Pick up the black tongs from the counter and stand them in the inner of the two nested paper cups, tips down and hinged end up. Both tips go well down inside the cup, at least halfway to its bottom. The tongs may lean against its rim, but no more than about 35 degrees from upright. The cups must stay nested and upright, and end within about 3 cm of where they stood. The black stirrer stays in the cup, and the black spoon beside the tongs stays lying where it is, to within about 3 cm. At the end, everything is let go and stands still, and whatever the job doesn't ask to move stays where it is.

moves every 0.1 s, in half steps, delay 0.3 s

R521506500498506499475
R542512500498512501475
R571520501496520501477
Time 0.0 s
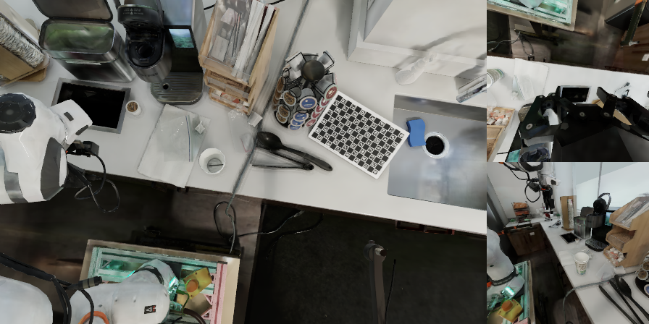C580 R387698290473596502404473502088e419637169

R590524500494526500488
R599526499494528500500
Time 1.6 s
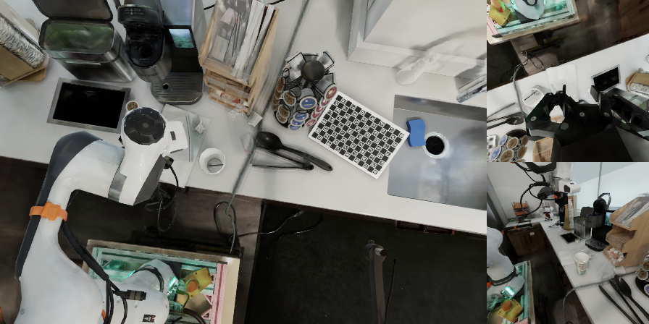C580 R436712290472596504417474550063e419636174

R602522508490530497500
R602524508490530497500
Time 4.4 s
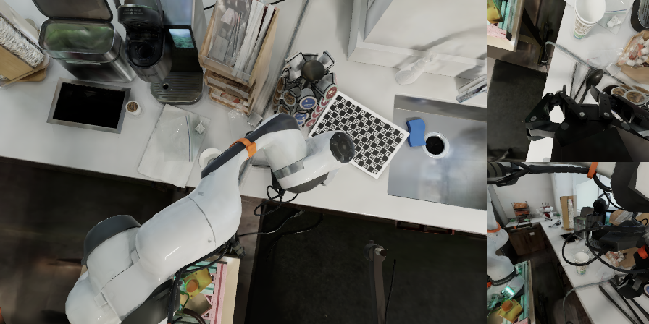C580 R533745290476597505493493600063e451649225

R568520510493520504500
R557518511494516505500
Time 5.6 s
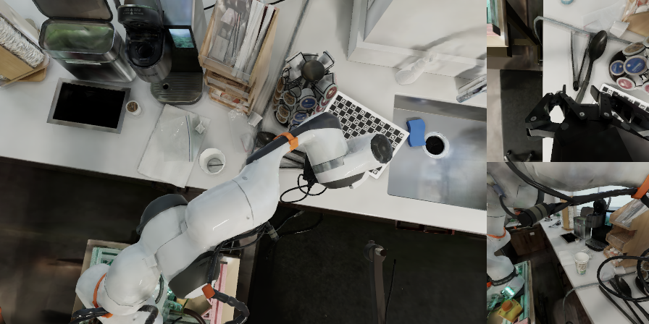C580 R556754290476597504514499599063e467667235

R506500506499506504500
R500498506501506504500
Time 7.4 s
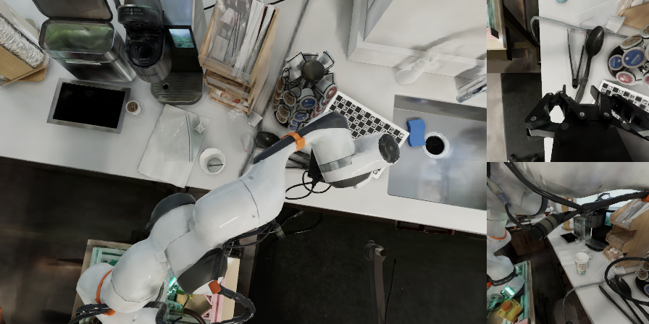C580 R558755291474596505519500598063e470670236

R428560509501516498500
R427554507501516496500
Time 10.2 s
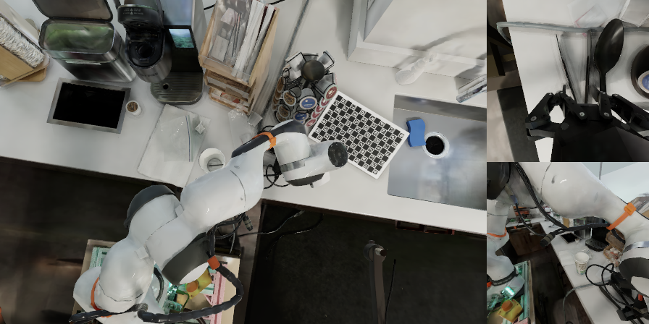C580 R539782296476597508534501594063e460666240

R502504499
R504504499
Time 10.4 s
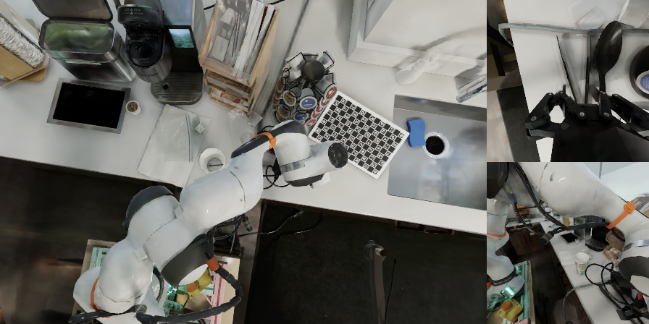C580 R539781296475597509534500594063e460665240

R504504499
R504504499
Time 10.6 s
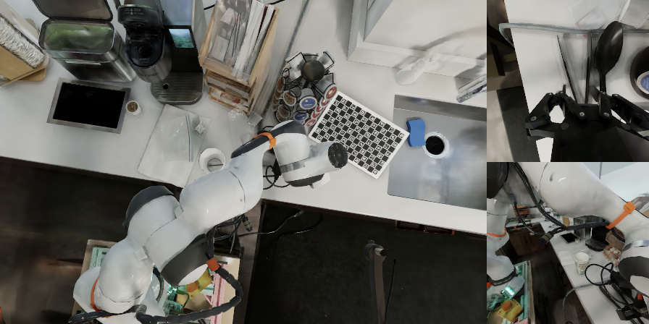C580 R539782296475597508534500594063e460665240

R504502499
R504502499
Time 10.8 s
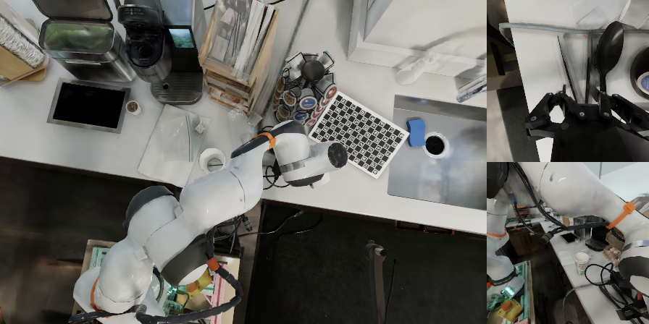C580 R539782296476597508533500594063e460665240

R504502501
R504502501500500500460
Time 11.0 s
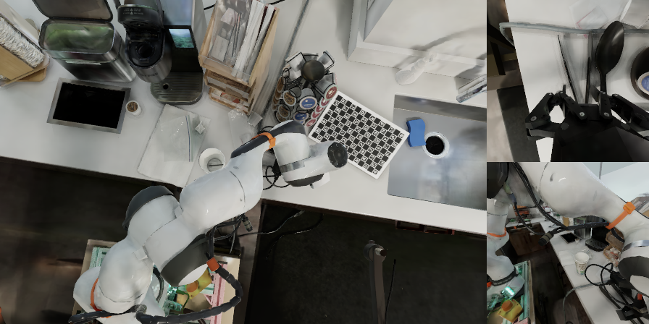C580 R539782296476597508533501594063e460665240

R504502501500500500460
R504502501500500500460
R504502501500500500460
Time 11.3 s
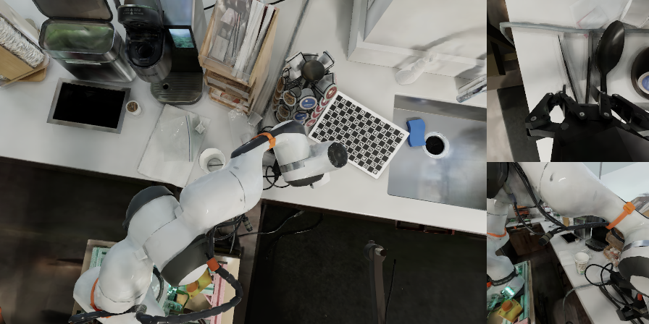C580 R539782295476597508533501594060e460665240

R503502503500498500460
R501502502500498500469
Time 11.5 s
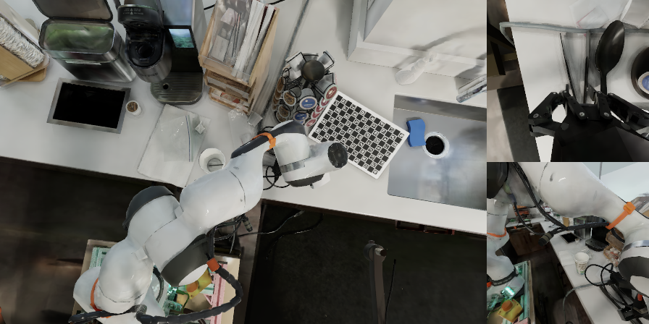C580 R539782295476597508533501594040e460665240

R501500502500500500479
R502500501499500502479
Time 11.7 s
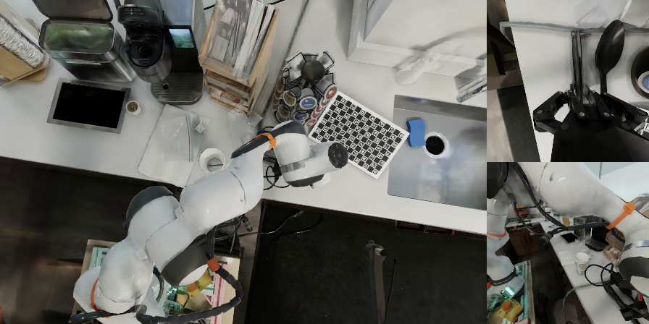C580 R539782295476597508533500594021e460665240

R502480501499500498479
R502462501497500495490
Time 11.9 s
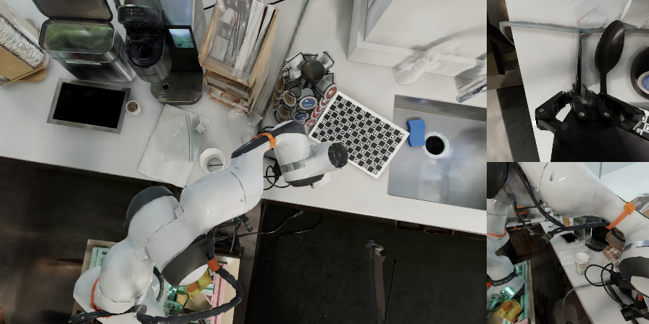C580 R539782296476597508533500594021e461665240

R499418502496500486490
R496380501494500479490
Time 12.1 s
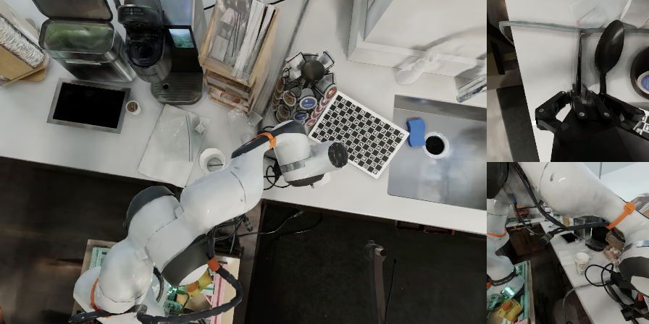C580 R540782296476597508533500595021e461665240

R487346500491502468490
R477330501491502462490
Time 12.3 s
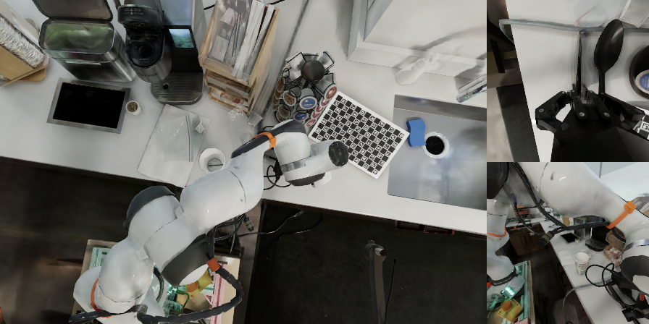C580 R541780296478597507531500595021e460664239

R465330498492502458490
R456336493492502458490
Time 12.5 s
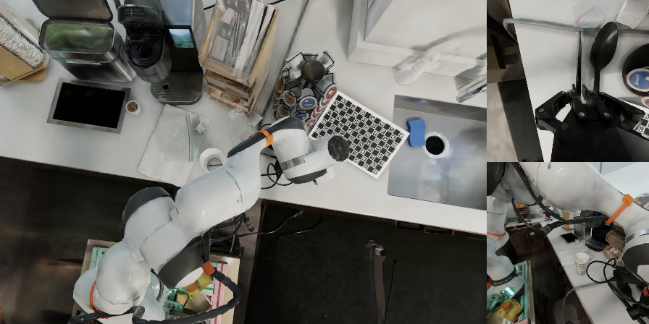C580 R544770297485599504529501596021e456661238

R449350489493502456490
R444360485493502456490
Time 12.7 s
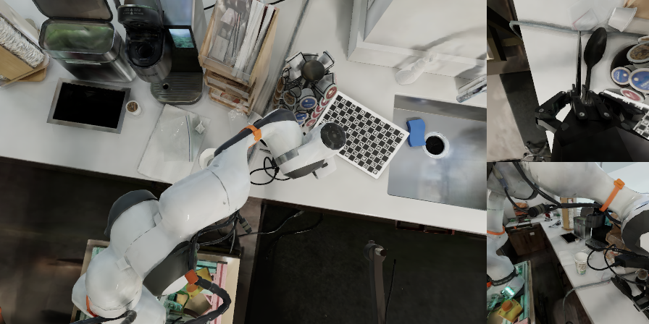C580 R544757299498600500528500596021e451655235

R430384483495502456490
R416406481495502456490
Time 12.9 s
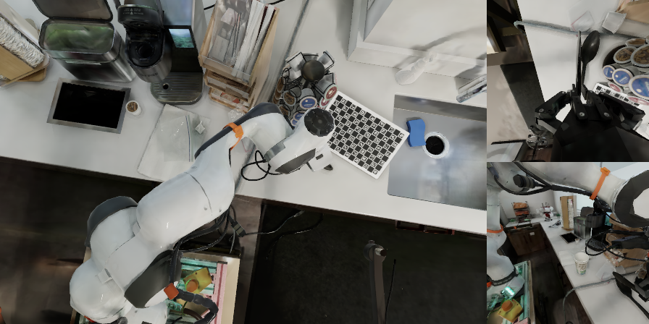C580 R543745299511599497527500596021e444649231

R400434478496500457490
R390454477496500459490
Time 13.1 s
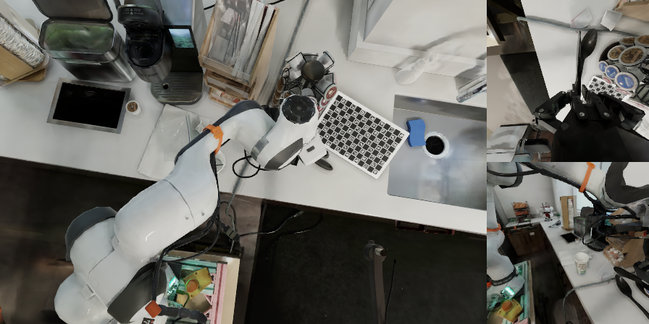C580 R541734300524597493526500597021e439644225

R382470476498498460490
R377478477497498461490
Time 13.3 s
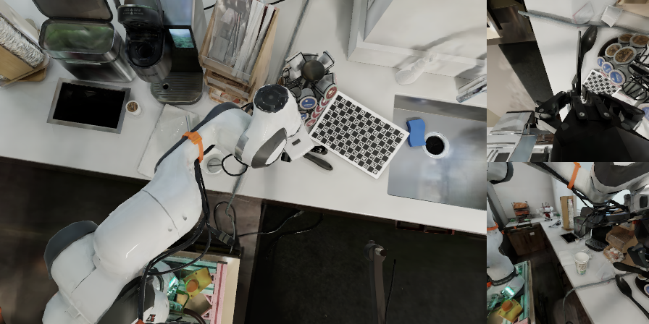C580 R537726300537592489526501597021e435641219

R401490474501498475490
R402490472499500475490
